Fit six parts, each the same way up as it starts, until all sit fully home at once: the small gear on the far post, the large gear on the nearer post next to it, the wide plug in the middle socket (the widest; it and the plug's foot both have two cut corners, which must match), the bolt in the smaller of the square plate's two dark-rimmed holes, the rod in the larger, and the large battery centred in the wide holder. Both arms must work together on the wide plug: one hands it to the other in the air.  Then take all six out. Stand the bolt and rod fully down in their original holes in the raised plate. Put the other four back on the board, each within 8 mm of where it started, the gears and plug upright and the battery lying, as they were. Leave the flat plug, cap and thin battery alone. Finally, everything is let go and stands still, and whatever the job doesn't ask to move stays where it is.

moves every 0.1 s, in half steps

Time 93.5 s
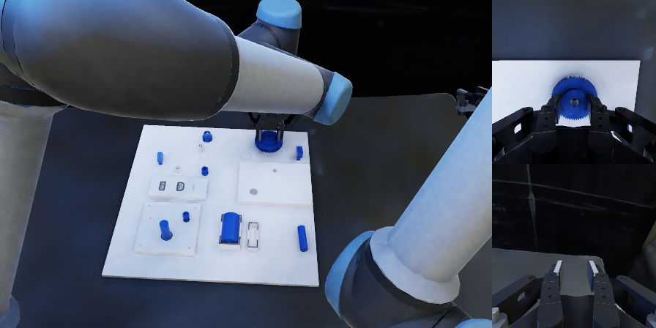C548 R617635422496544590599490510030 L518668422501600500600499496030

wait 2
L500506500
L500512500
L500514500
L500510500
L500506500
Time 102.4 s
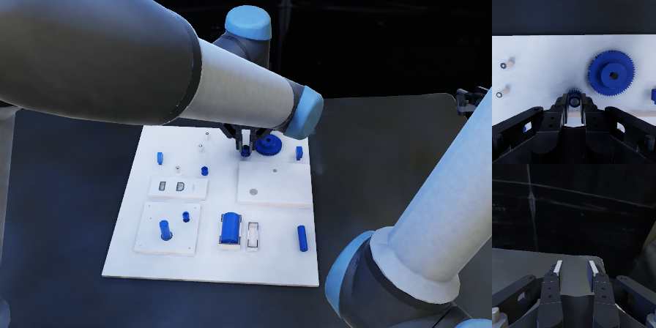C548 R617635422496544590599490510030 L505669415501600500600499496014

L499512496500500502514
L499510496500500502514
L500506498498500500514
L500504498498500500508
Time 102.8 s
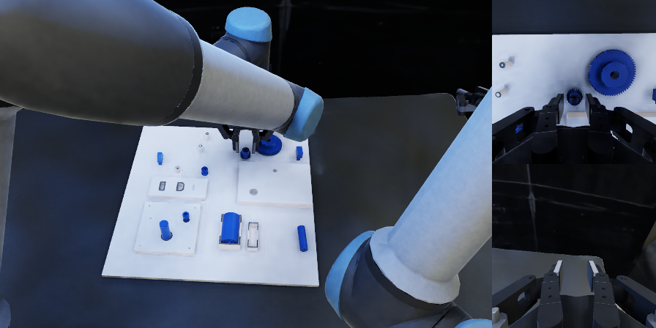C548 R617635422496544590599490510030 L505669414501600500600499496028

L500492498
L498480500
L500480500
L500490500
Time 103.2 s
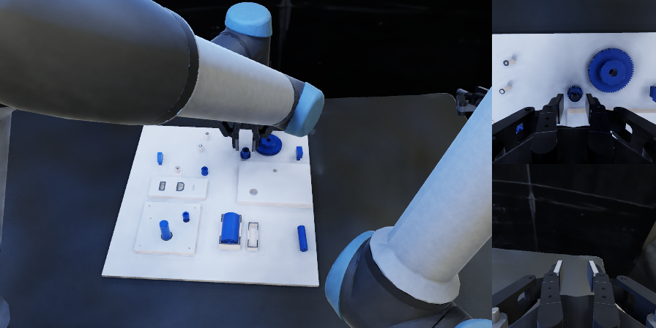C548 R617635422496544590599490510030 L505667414501600499600499496028

hold
hold
L502496502
L502496502
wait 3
L492496488
L474490458
L448484416
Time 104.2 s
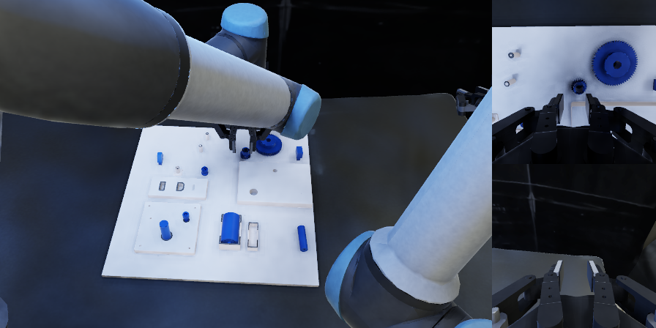C548 R617635422496544590599490510030 L502666409501600499600499496028

L424482379
L408486357
L402494350
L404502356
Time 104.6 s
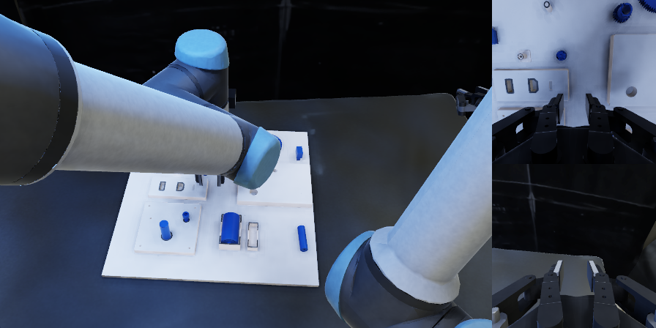C548 R617635422496544590599490510030 L486664384501600499600499496028

L420508380
L447508420
L477506465
L496502491
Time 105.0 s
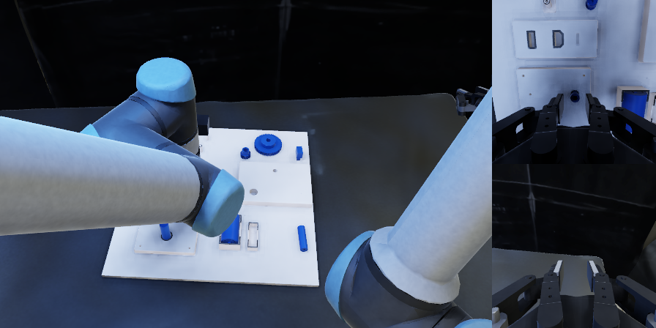C548 R617635422496544590599490510030 L477665371501600500600499496028

hold
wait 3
L500512500
L500530500
L500538498
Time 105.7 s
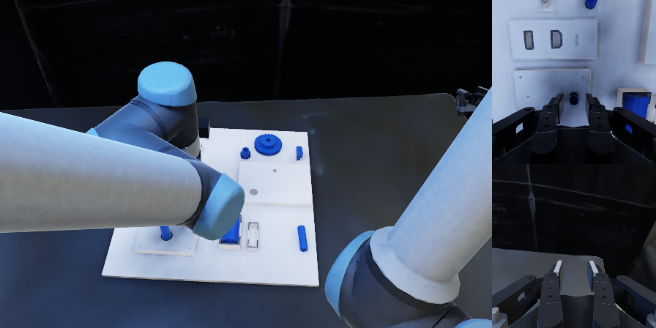C548 R617635422496544590599490510030 L477667371501600500600499496028

L498526498
L498510498
L498504498
L498504498
L498504498
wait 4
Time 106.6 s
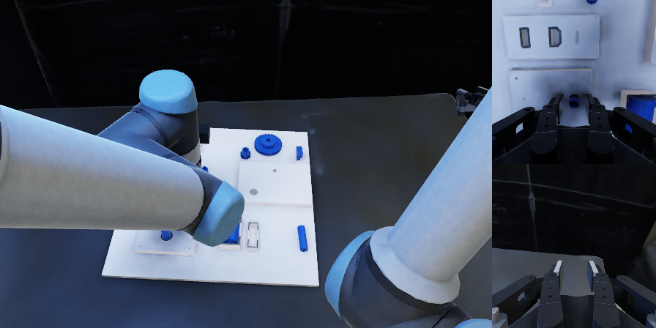C548 R617635422496544590599490510030 L477670371501600500600499496028

L500500500500500500472
L502498502500500500472
L502498502500500500472
L500498500500500500487
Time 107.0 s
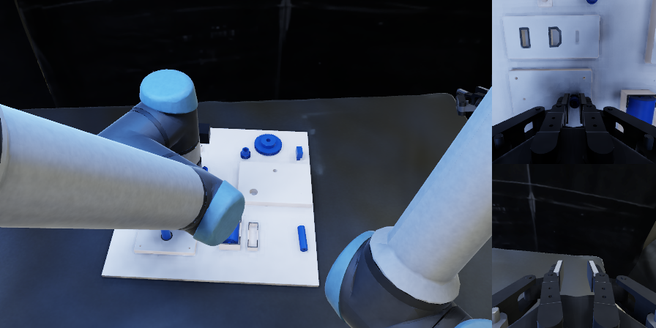C548 R617635422496544590599490510030 L477670371501600500600499496011

L502498502502500500488
L502496502502500500488
L502484502500500500488
L502472502
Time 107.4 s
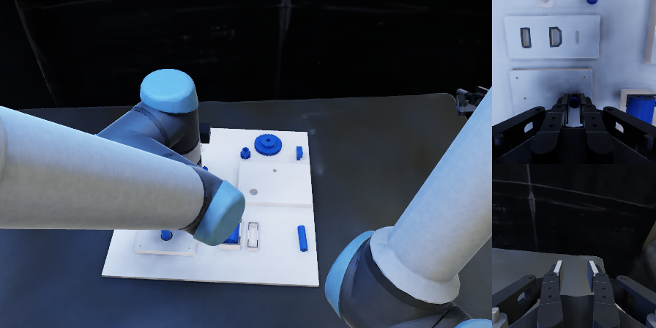C548 R617635422496544590599490510030 L477668371500600499600500496011

L502472502
L502484502
L502492502
L502494502
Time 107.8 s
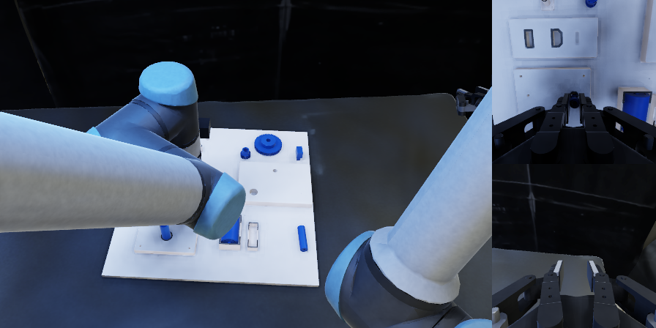C548 R617635422496544590599490510030 L477666371500600499600500496011

L502494502
L502496502
L502496502
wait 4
L510496510500504500490
L542492537500514500490
L584488570500528500490
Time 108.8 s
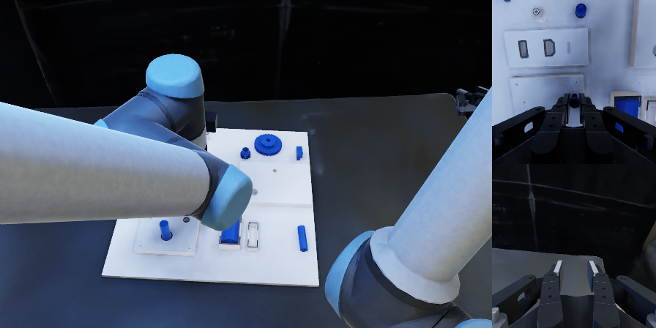C548 R617635422496544590599490510030 L482664375501600500600499490011

L622490594500540500490
L644492605500546500490
L653500602500548502490
L645506590498546502490
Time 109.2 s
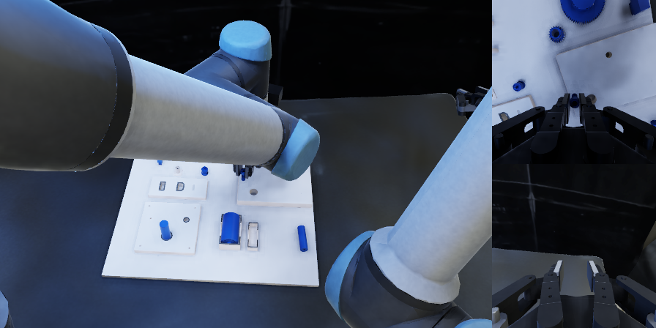C548 R617635422496544590599490510030 L508662394501600500593499463011

L621510569498540502490
L580510541498526500490
L536510515500512500490
L508508502
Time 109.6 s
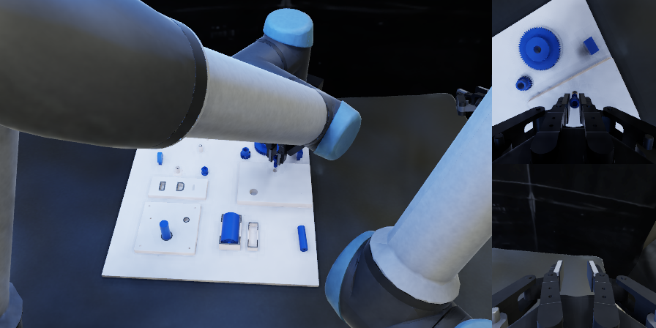C548 R617635422496544590599490510030 L521663402501600500586499449011

L498508498
L500508498
L500508498
L500506498
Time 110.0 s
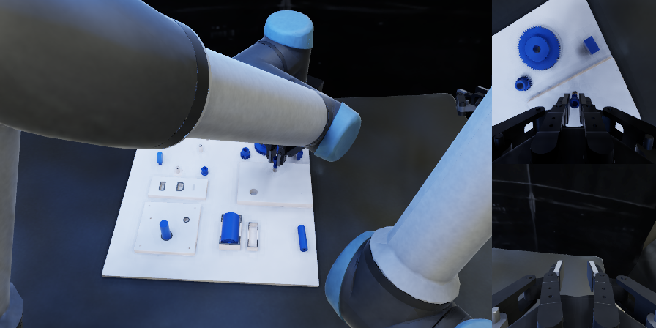C548 R617635422496544590599490510030 L521663401501600500586499449011

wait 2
L498506498
L498514498
L498516498
L498512500
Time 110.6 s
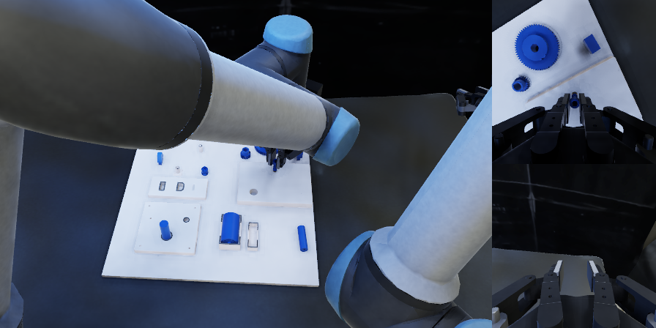C548 R617635422496544590599490510030 L521665401501600500586499449011

L498504500
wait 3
L500504500
L500506500
L500506500
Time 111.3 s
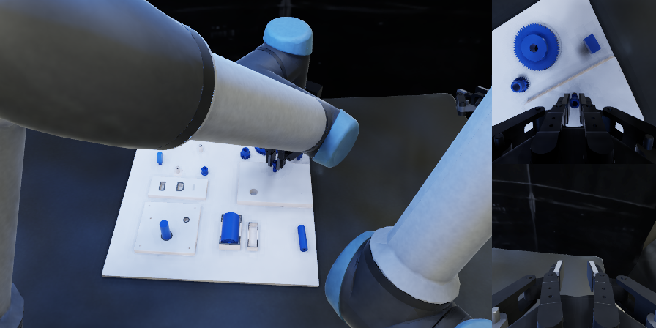C548 R617635422496544590599490510030 L521666401501600500586499449011

L500504500
L498504500
L498506498
L498504498
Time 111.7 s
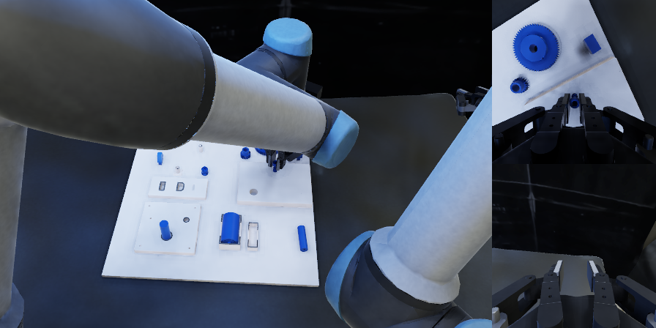C548 R617635422496544590599490510030 L521666401501600500586499449011

L498504500
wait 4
L498506500
L498510500
L498512500
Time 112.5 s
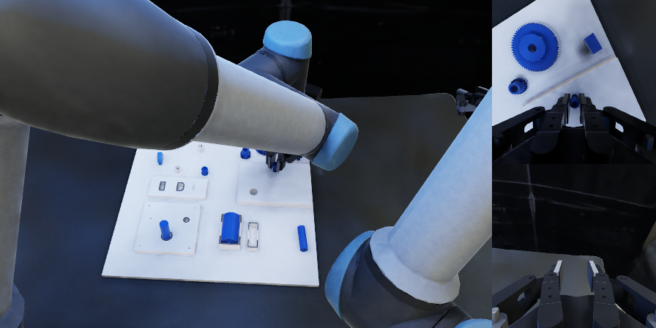C548 R617635422496544590599490510030 L521667401501600500586499449011

L498510500
L498508500
L498508500
L498506498500500502514
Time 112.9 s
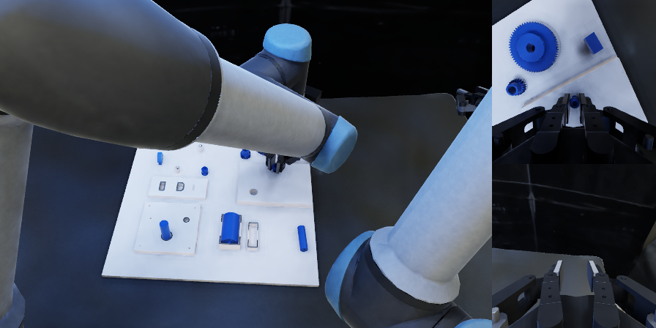C548 R617635422496544590599490510030 L521669401501600500586499449011

L498504498500500502514
L498500500500500500514
L500496500498500500508
L500484500
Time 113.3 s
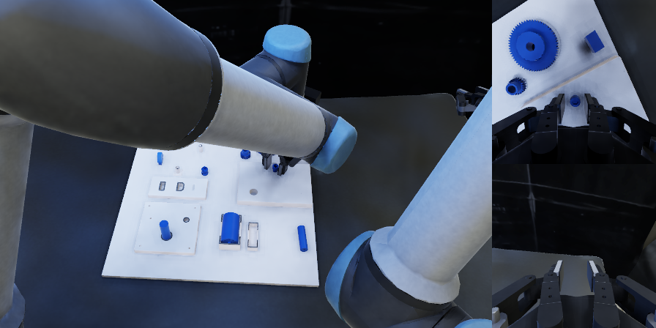C548 R617635422496544590599490510030 L520669401500600499586499449025

L502472500
L502474502
L503478505502500498506
L503484505502500498506
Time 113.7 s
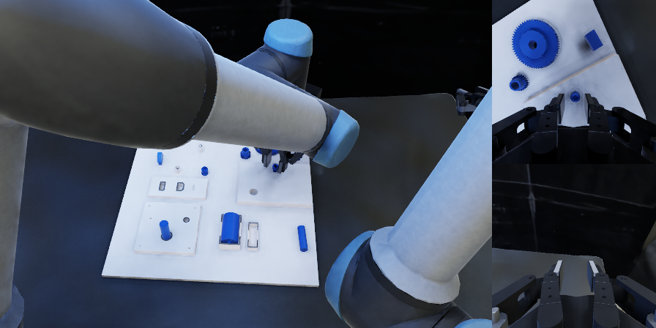C548 R617635422496544590599490510030 L520667401500600498586499449028

L503484505502500498506
L504486503
L505488505
L505488505
L505488505
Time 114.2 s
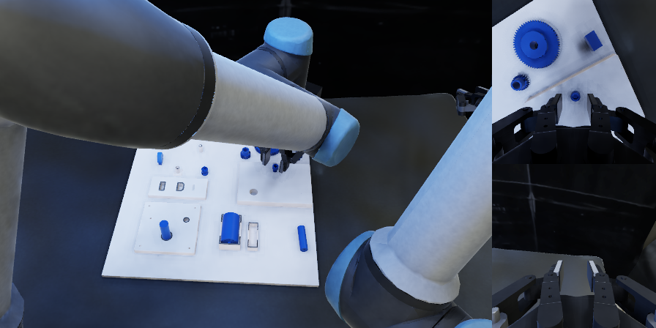C548 R617635422496544590599490510030 L520666401500600499586500449031

L504490503
L504492503
L502496502
hold
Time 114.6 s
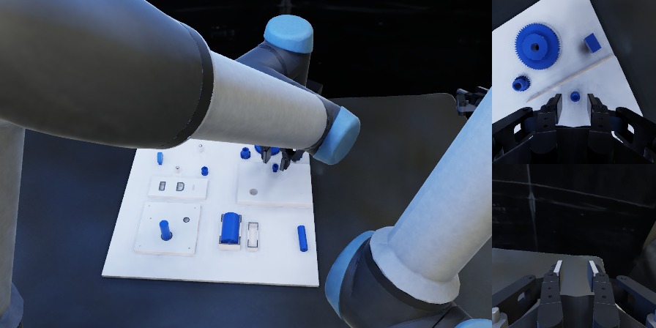C548 R617635422496544590599490510030 L521665401500600499586499449031

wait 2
L485494491500496500500
L446480467500486500500
L391466433500472500500
L342460401500460500500
